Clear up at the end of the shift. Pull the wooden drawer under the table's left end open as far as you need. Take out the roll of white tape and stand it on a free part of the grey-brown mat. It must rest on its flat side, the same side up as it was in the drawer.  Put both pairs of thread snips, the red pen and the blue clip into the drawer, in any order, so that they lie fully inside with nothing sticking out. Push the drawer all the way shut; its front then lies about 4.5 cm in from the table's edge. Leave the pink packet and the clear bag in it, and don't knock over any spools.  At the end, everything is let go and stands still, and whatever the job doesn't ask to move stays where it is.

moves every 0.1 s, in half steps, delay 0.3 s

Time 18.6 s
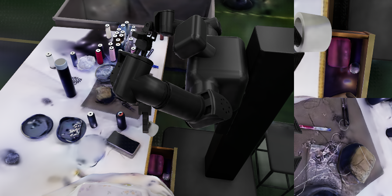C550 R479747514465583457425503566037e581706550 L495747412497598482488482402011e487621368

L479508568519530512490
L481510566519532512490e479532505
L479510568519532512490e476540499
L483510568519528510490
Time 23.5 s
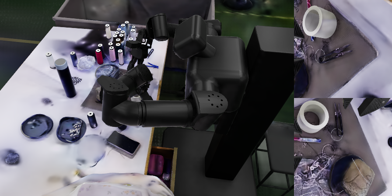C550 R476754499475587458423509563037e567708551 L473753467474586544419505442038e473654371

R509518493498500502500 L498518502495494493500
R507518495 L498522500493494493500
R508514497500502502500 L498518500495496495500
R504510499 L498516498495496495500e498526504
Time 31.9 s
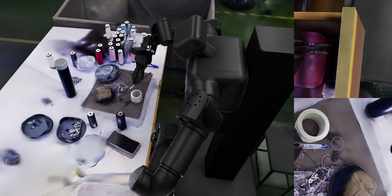C550 R481757495470586458424505565007e573711549 L511794398481598503494502400028e505698321

L506444501
L506430503
L503432504
L503438504
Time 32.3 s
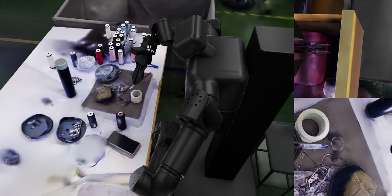C550 R481757495470586458424505565007e573711549 L513788397482598502494501400030e506696320

L500464502
L498488504
hold
hold
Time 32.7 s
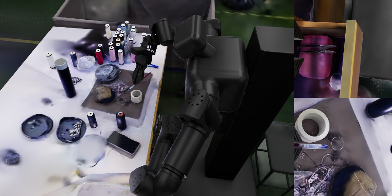C550 R481757495470586458424505565007e573711548 L514777398482598503494502400030e507693317

hold
R504494472496498503494 L525500495512492504500
R509488447491494505494 L549502492521484507500
R513488429488492502494 L581504482524482503500
R513488429488492502494 L583504484526480503500
R511484427487492504494 L587506481526480501500
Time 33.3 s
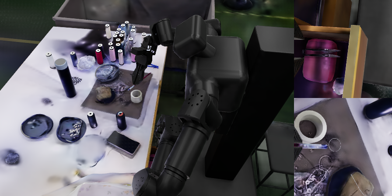C550 R481756490469584455422505563007e573712547 L516776398476597510499510401030e513691313

R511484427487492504494 L587508479526480503500
R511486427487492504494 L584518472526480501500
R511486427487492504494e490516485 L584526471526482499500
R514484425487490504494e488514486 L569536465526484501500
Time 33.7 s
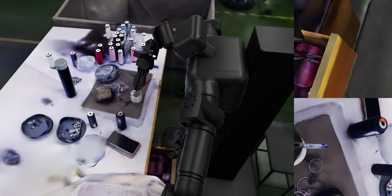C550 R484753476470579447419509558007e572717543 L528776397466590527511533406030e529688305

R511482429489490505494 L563546466528486502500
R512484425487492504494 L544556471524488505500
R512484425487492504494 L533562478519490507500
R514486425488492502494 L517556490513490506500e511558524
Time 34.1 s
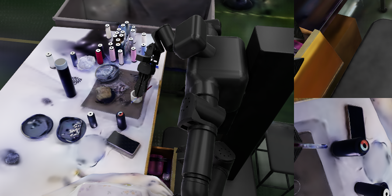C550 R486750462472574439415511552007e570721539 L540781392459581542522554418030e536689304

R514488425488492502494 L511550493509492505500e518548520
R516494425490492501494e480514481 L500540500509492507500
R516496425490492501494e478512483 L500536498507494507500
R515500429492492499494 L502530500505496505500
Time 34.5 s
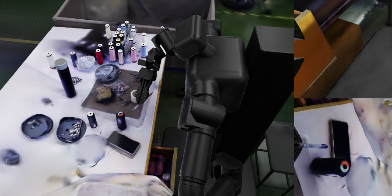C550 R489748447474568431413513547007e568725534 L544793390452574547525564427030e537700308

R519504428492492499494 L500526500504496502500
R521508428494492497494 L500522500506496503500e522506501
R521512428495492495494 L500518500506496503500e526502499
R521514430495494495494 L501518494
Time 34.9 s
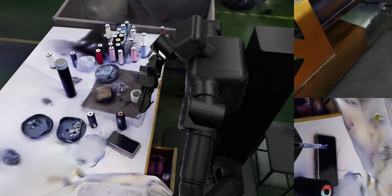C550 R492747433478564426410516541007e564728529 L543799389447570548526567431030e539706311

R521518432497494494494 L500514498502498502500
R525520431497492492494e474512468 L500512502
R525524433497494492494e476510471 L502510500502498502500
R524528437499494492494 L502506500e518498498
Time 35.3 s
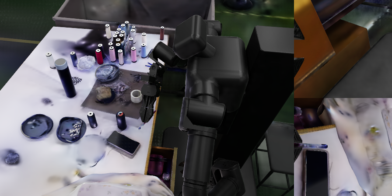C550 R497750419484562423409521536007e560732521 L543803389445568549526570434030e542707312

R527530435499494492494 Le519494494
R526530437501494492494 L501502494
R528530437501494490494
R526530437501494490494
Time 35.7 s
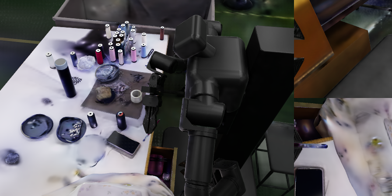C550 R502756407490562422409526532007e556734514 L543804390444566549526571435030e544708312

R526532437501494490494
R526534439501496492494
R526534439501496494494e483502474
R528538441e482500480 Le513492496
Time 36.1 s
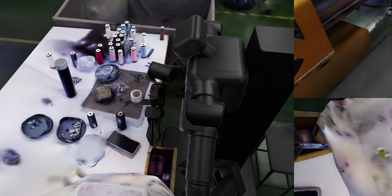C550 R507762394498563423410532529007e554736506 L543804389444567549526571434030e545707312

R523542446502496498494 Le513492494
R529544445
R527544445502498500494
R526552453504498502494
